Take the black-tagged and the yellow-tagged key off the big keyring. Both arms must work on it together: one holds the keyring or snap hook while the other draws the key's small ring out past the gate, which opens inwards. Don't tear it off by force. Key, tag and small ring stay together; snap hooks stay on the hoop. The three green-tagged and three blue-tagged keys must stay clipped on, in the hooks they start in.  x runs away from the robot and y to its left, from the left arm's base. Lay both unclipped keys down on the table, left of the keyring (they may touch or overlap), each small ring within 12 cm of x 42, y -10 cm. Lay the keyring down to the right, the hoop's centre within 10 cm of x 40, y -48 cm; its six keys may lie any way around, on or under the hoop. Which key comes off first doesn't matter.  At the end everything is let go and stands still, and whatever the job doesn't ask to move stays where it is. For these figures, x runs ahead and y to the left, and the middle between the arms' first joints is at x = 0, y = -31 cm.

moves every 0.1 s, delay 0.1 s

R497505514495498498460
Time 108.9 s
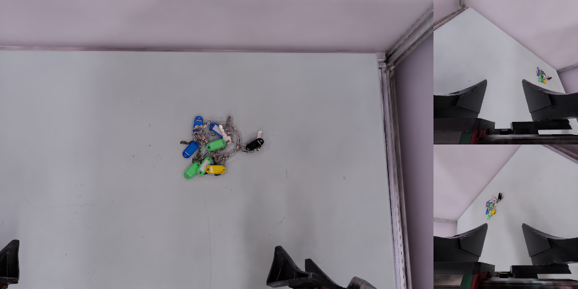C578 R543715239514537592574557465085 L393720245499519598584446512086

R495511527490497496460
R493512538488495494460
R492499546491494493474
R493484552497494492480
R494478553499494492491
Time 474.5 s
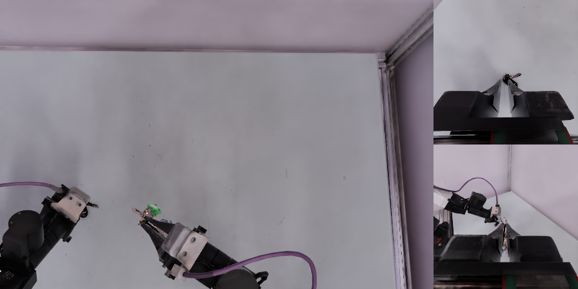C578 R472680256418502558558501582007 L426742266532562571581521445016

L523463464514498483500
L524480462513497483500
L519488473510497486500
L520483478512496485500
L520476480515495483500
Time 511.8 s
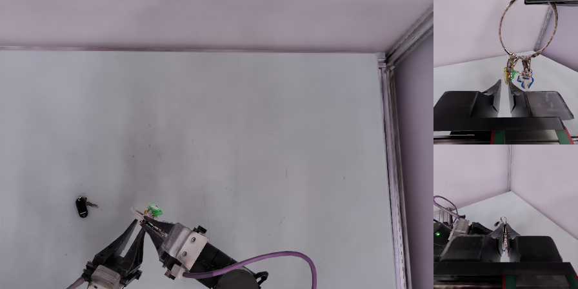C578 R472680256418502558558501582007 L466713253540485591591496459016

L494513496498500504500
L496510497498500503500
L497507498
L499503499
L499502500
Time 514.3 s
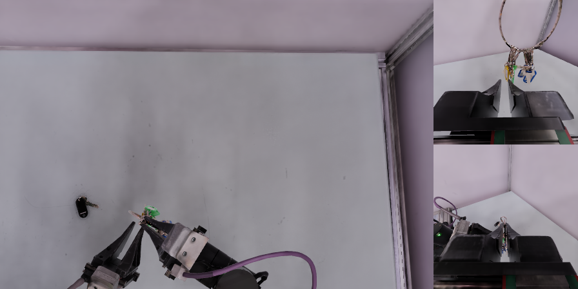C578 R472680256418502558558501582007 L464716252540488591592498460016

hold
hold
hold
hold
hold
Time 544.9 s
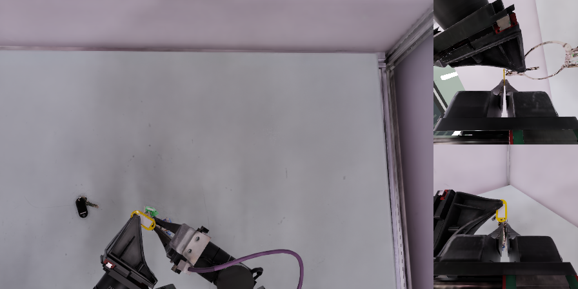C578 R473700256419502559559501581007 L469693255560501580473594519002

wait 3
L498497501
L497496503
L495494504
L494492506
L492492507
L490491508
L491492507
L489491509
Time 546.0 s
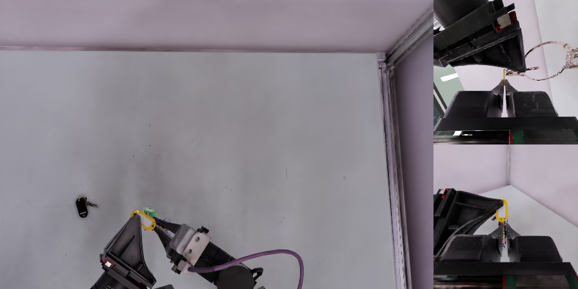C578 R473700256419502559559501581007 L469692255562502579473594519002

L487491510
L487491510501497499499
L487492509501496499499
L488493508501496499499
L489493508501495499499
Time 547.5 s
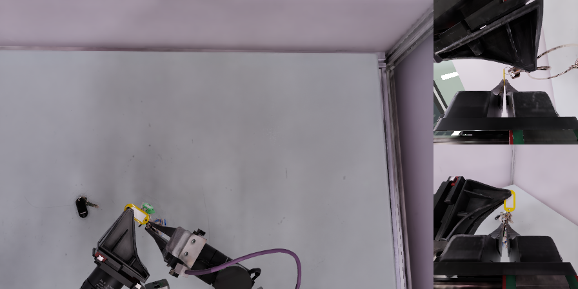C578 R471700254417503556556501583007 L466689258561500579474594520002

R502498503 L499502500
R501498501 L499502500
R500498501 L499502499
R500498500 L500502499
R500498500 L500502499
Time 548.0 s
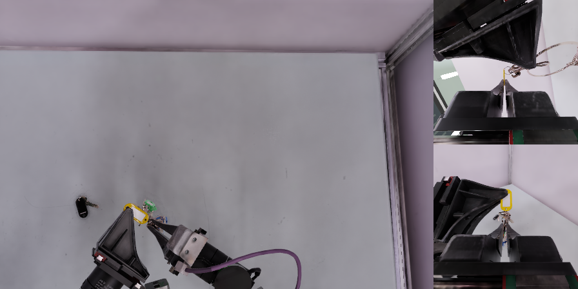C578 R472700255418503558558501582007 L466689258561500579474594520002

L500503500
L500503500
L500502500
L500503500
L500503500
L500502500
L500502500
L500502500
L500502500
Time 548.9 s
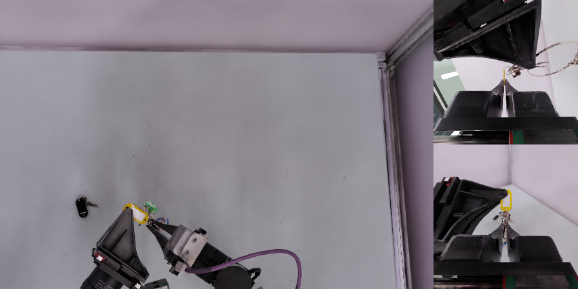C578 R472700255418503558558501582007 L466689258561500579474595520002

L500502500
L500502500
L500502500
L500502500
R500499500500499500514 L500502500
R500499500501499500512 L500502500
R500499500501499500510 L500502500
L500503500
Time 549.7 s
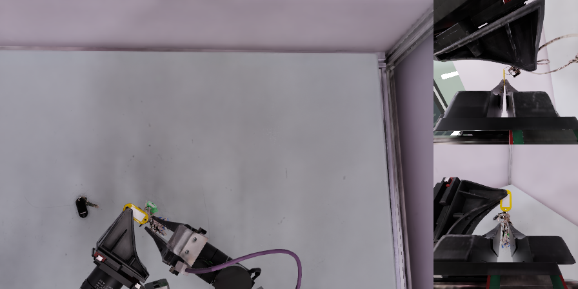C578 R472700255419503558558501581019 L466689258561500579474595520002

L500503500
L500503500
R500506501
R500511502
R498516503
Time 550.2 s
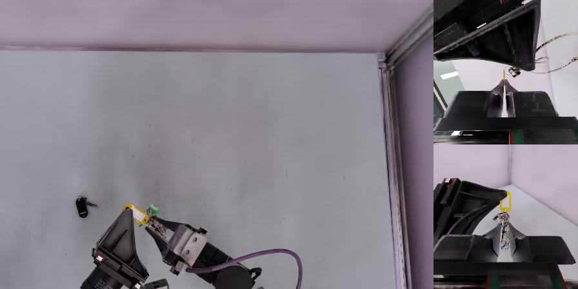C578 R472699256418502558558501582019 L466690258561500579474595520002

R496523505
R494526504
R494524503
R496518500498500499495
R497515498498500499495
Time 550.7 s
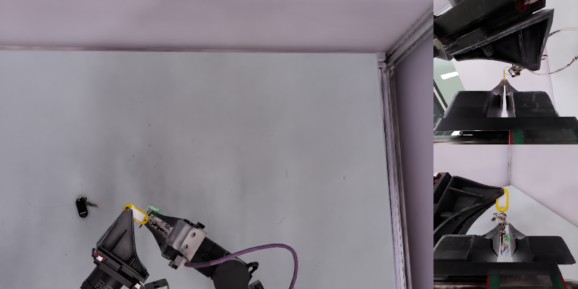C578 R471702258418501558558500582019 L466690258561500579474595520002

R498513498498500499494
R498514497498500499494
R498514498498500499495
R498515497498500499495
R499514498497500499495
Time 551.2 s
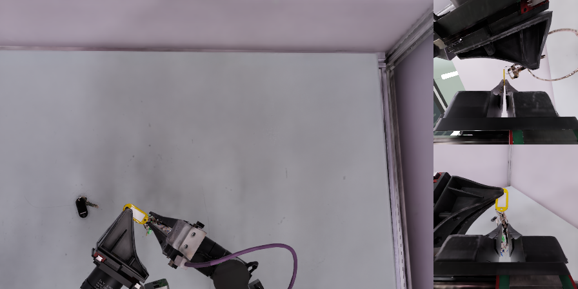C578 R471702258418500558558500582012 L466689258561500579474595520002

R500514497497501498495
R501513497496501498495
R501512498496501498495
R502511500496501498495 L502498500
R502509501497501498507 L501497499
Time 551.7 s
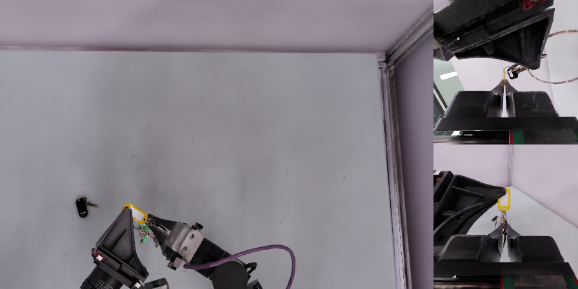C578 R470703257418499557557500582008 L465691258560501580473594519002

R505509499497501499500 L501496499
R508509497497501499500 L501496499
R510510495497501499500 L501495499
R510508493 L500492500
R510505493 L499490500502499497499
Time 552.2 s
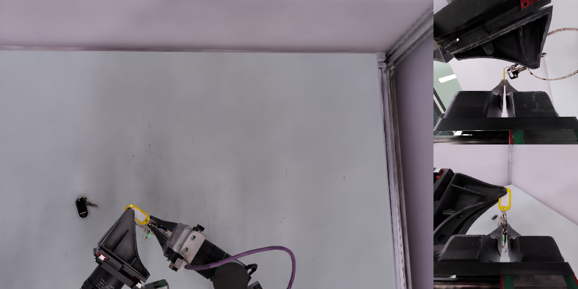C578 R471705257418501558558500582009 L466693258562504579471594518002

R510506493 L498489500503499497499
R510508494 L497489501503498497499
R511509494 L496489502503498497499
R511511494497499498500 L496489502503498497499
R509511494497499498514 L496489502503498497499
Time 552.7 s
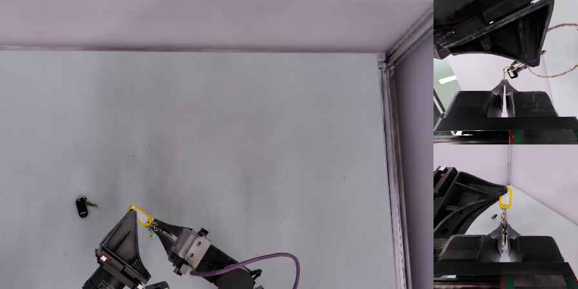C578 R473705255419499558558499581009 L467693257563504578471594518002

R507511495496499498512 L496490502503498497499
R505509496496498498508 L497492502502498498499
R502495499 L500504501
R501488500503498502500 L502512500496501505499
R501486501504498502500 L503513500496502505499
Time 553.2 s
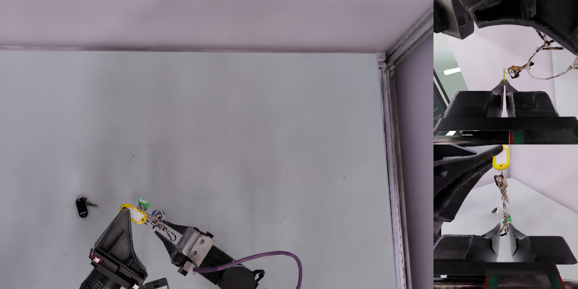C578 R475712254419506559559503581020 L465687258560495580478595523002

R500486501504498502500 L504513500496502505499
R499486500504498502500 L503512500496501505499
R498486500504499502500 L503511500496501505499
R498487500504499502500 L503508499497501503499
R499488501504500502500 L503504499
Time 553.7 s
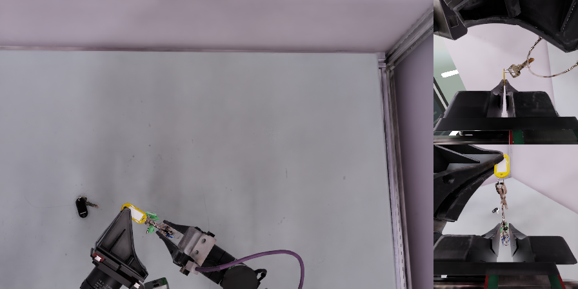C578 R476711254419506558558503581020 L465690258560499580474595520002

R499489502503500502500 L502499499
R499492502 L502497499
R499494502 L502497499
R499495502 L502498499
R499496502 L501498499
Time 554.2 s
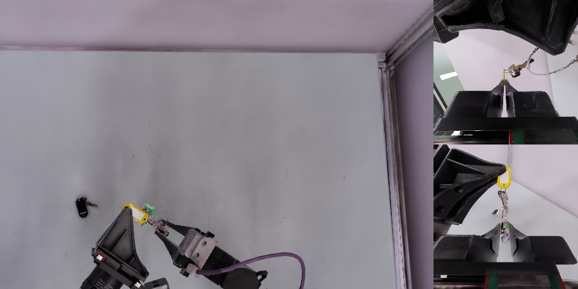C578 R476709254418503558558502582020 L466690258560501580473594519002

R499498501 L501498499
hold
hold
R506502496
R513503491
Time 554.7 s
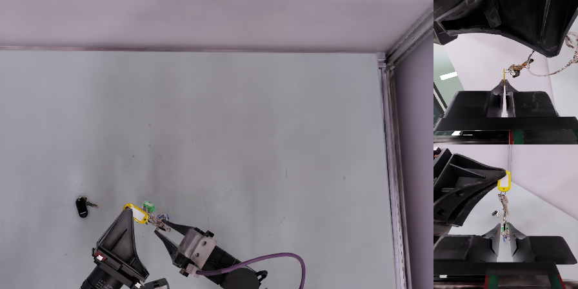C578 R475708254418502558558501582020 L466690258561501580473594519002

R514496490
R514494490
R504495493496499498500
R497498497493499497500
R493504502492500496500
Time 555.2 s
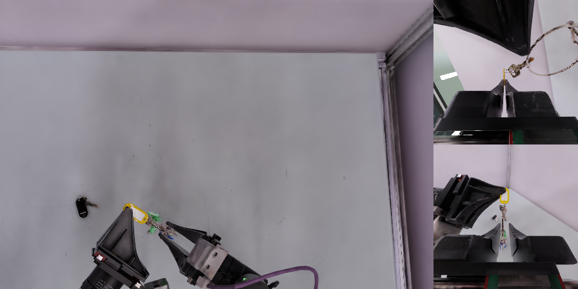C578 R479699253419496558558497581020 L466690258561501580473594519002

R491505504493500497500
R492509503493500497500
R492512503494500497500
R492512505494501497500
R492514506494501497500
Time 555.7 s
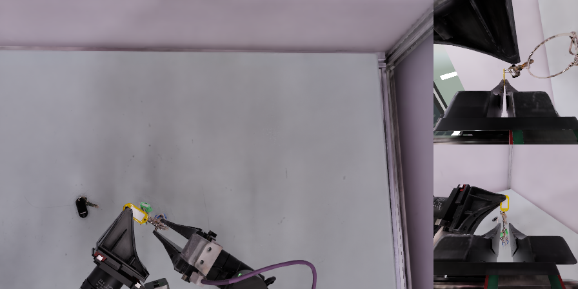C578 R476695254418497557557498582020 L466690258561501580473594519002

R494517505494501497500
R496518504494501497500
R498519503494502497500
R498518502494501497500
R498517502494501497500
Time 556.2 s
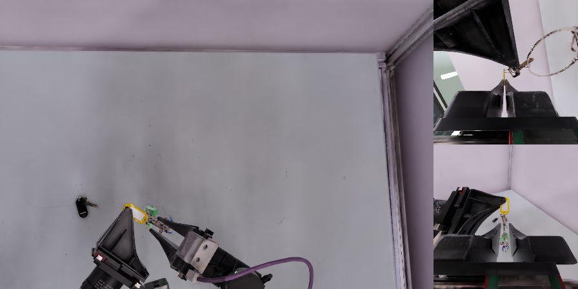C578 R475695255418497557557498582020 L466690258561500580474594520002

R498518502494501497500
R498515502495501497500
R499510502496501498500
R500504501
hold
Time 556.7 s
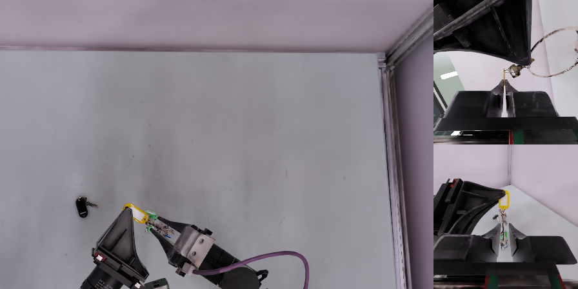C578 R475699255418503558558501582020 L466690258561500580474595520002

hold
hold
hold
hold
hold
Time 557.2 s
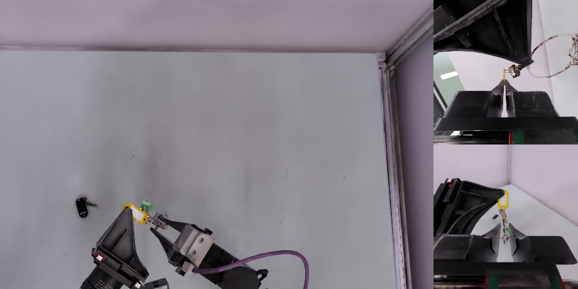C578 R475699255419503558558501581020 L466690258561500580474595520002

hold
hold
hold
hold
hold
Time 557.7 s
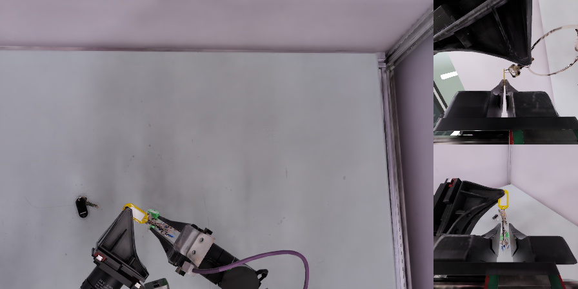C578 R475699255419503558558501581020 L466690258561500580474595520002

hold
hold
hold
hold
hold
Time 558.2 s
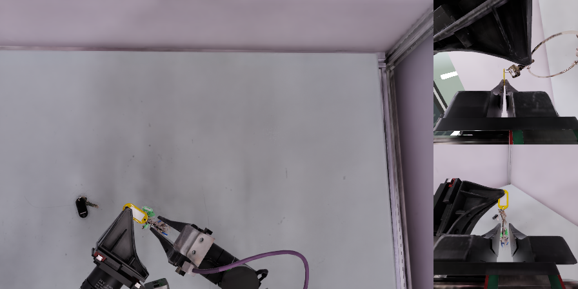C578 R475699255419503558558501581020 L466690258561500580474595520002

hold
hold
hold
hold
hold
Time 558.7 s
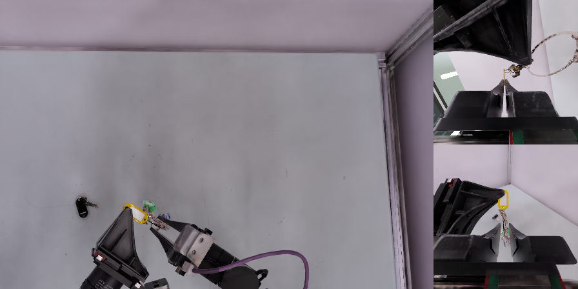C578 R475699255419503558558501581020 L466690258561500580474595520002

hold
hold
hold
hold
hold
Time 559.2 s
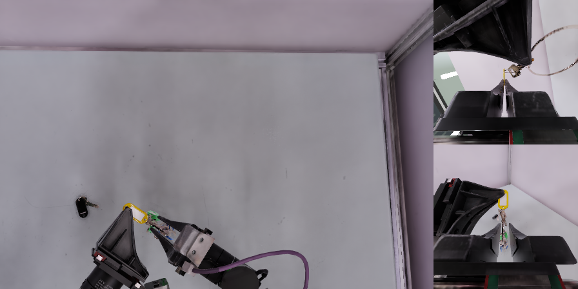C578 R475699255419503558558501581020 L466690258561500580474595520002

hold
hold
hold
hold
hold
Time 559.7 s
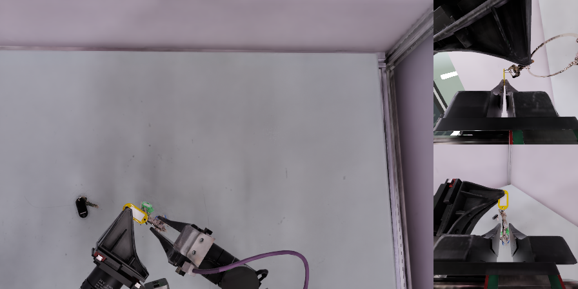C578 R475699255419503558558501581020 L466690258561500580474595520002

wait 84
R502502497
R504502494
R506507492
R506513492
R506519494
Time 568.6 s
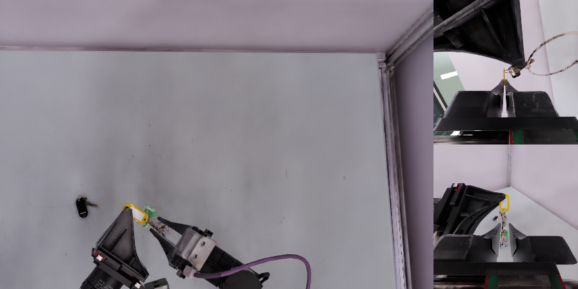C578 R475697255419501558558500581020 L466690258561500580474595520002

R505521497497500498500
R505518499497500499500
R506517501497500499500
R506518502497500498500
R506520503496500498500
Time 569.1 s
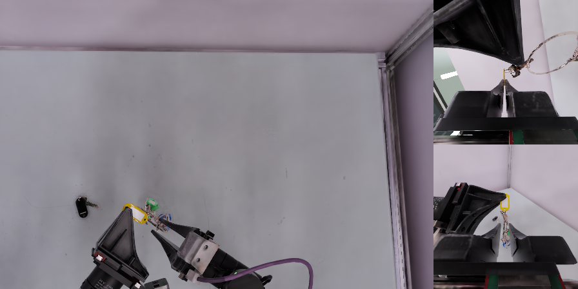C578 R476696254418499558558499582020 L466690258561500580474595520002

R506521503496500498500
R506521504495500498500
R506520504495500498500
R505519504495500498500
R504518505496500498500
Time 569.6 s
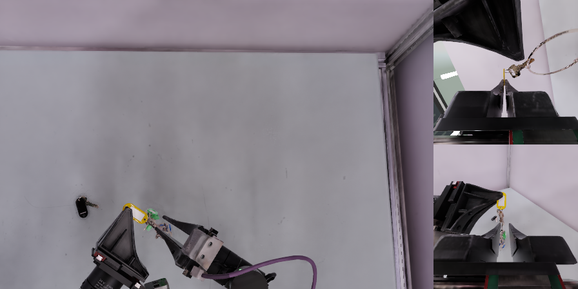C578 R477697255419499558558499581020 L466690258561500580474595520002

R504517505496500498500
R504516505496500498500
R504514505497500499500
R503513505497500499500
R502512505497500499500
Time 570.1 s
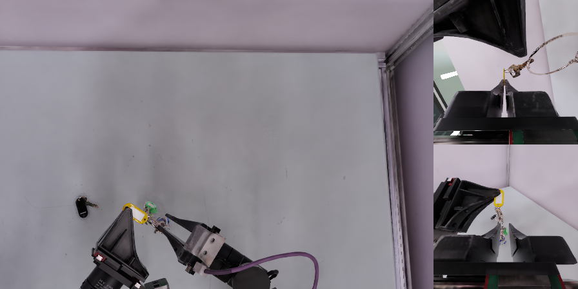C578 R478698256419500558558500581020 L466690258561500580474595520002

R500508501497500499500
R498504498
R495500495
R493497492
R492497492
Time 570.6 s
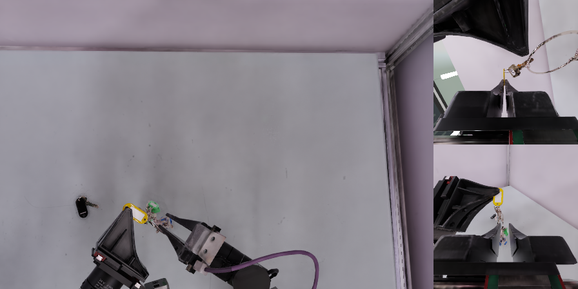C578 R478699256418501558558500582020 L466690258561500580474595520002

R491499495
R491503498498502499500
R493506500497502499500
R496506501497502499500
R499506503497502499500
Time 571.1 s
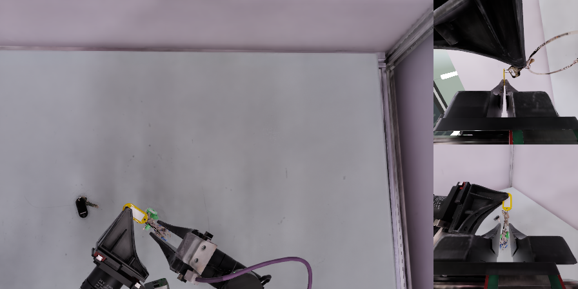C578 R475697253417500556556500583020 L466690258561500580474595520002

R500506504497502499500
R500506503497502499500
R500506503497502499500
R499505502497502499500
R499505502
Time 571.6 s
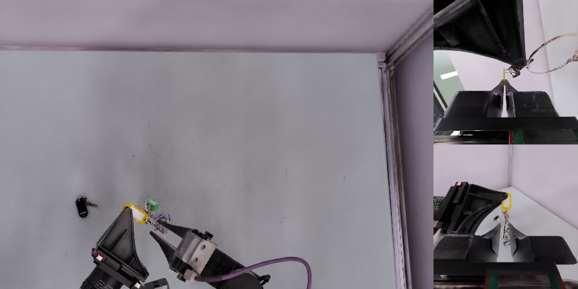C578 R475697254418501557557500582020 L466690258561500580474595520002

R499504501
R500503501
R500503500
R499502500
hold
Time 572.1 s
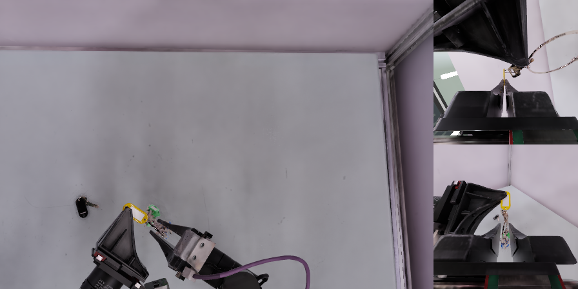C578 R475698254419502558558501581020 L466690258561500580474595520002

hold
hold
hold
hold
hold
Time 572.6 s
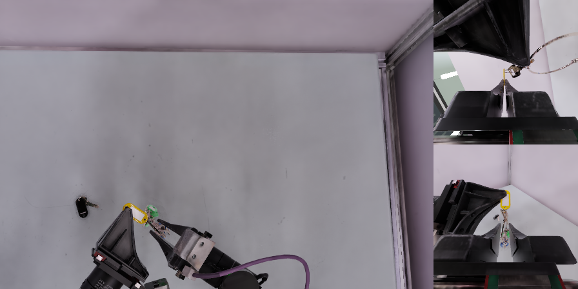C578 R475698254419502558558502581020 L466690258561500580474595520002

hold
hold
hold
hold
hold
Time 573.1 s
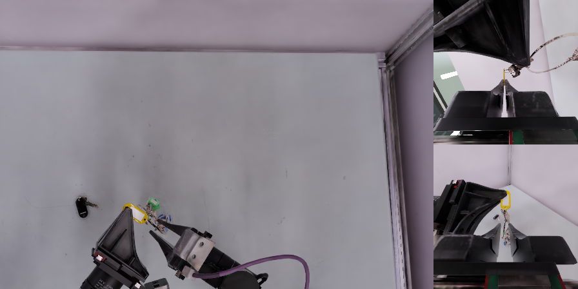C578 R475698254419502558558502581020 L466690258561500580474595520002

hold
hold
hold
hold
hold
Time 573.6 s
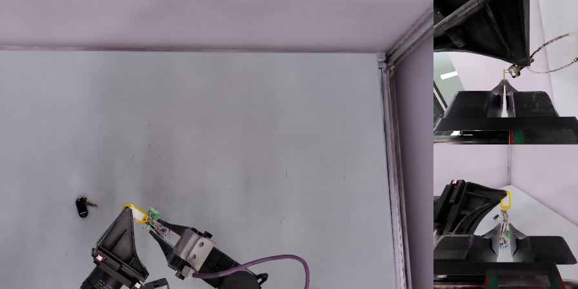C578 R475698254419502558558502581020 L466690258561500580474595520002

hold
hold
hold
hold
hold
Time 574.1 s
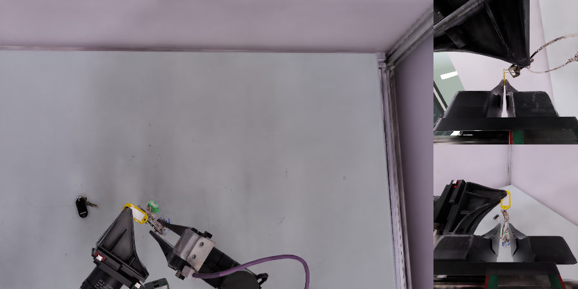C578 R475698254419502558558502581020 L466690258561500580474595520002

hold
hold
hold
hold
hold
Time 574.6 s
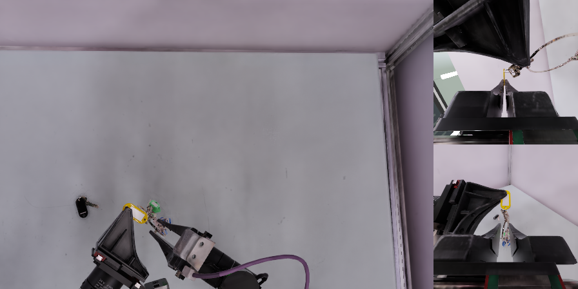C578 R475698254419502558558502581020 L466690258561500580474595520002

hold
hold
hold
hold
hold
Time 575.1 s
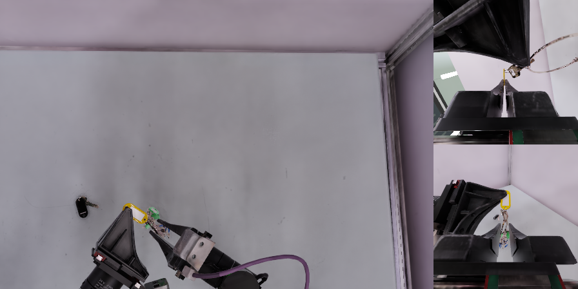C578 R475698254419502558558502581020 L466690258561500580474595520002

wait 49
R503502498
R505503495
R505508495
R506514495
R506515496500497499500 L500501501500503500499
R506517497499495499500 L501501501500506501499
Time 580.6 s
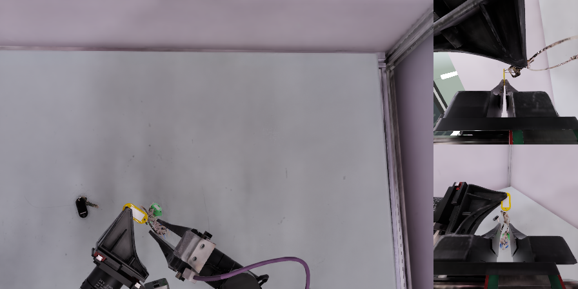C578 R475697254418500558558500582020 L466690258561500580474595520002

R505515498498491498500 L502501501500510500499
R506516500497490498500 L501501502500512500499
R505514500497488498492 L501501501500515501499
R503509500498485499492 L503502499500517501499
R502503502500484500492 L505504497500519501499
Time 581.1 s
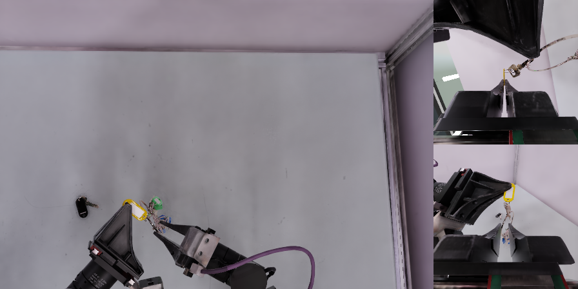C578 R476701253414502551551501586018 L466689260566499575476595522002

R502502502500483500500 L506506496500521501498
R502503501500482500500 L507507495499522502499
R502503500499481499500 L508507495499522502499
R502504500499481499500 L509507494499522501499
R503505499498482499500 L510507494499522501499
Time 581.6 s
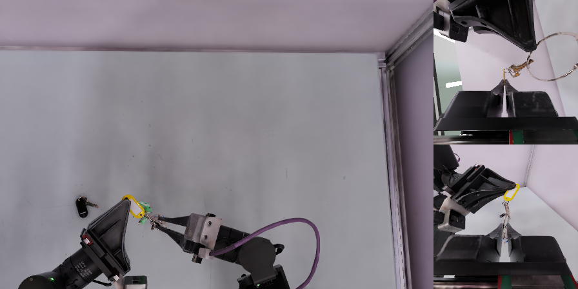C578 R476700256406500534534500594010 L465688261579499561481595526002

R503507498497483499500 L510507496499521501499
R504507498497484499500 L510507498499520501498
R504506499497486499500 L510505499500518501499
R504506499497488499500 L509503499500516501499
R504507499497491499500 L508503498500513500499
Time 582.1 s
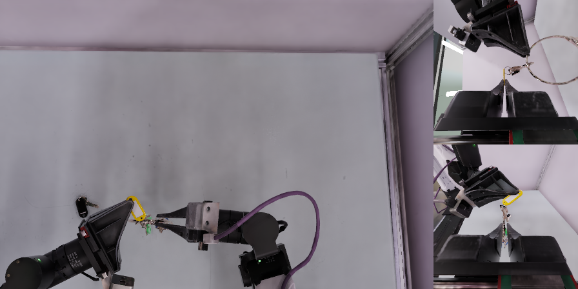C578 R475699257401500513513499599010 L466689261591499542487595529002

R504508499496494499500 L506503499500510500499
R505508500496497499500 L505505500500507501498
R505508501496499499500 L504506502499504501499
R505507502496500499500 L503505503
R505507503496500499500 L502506504
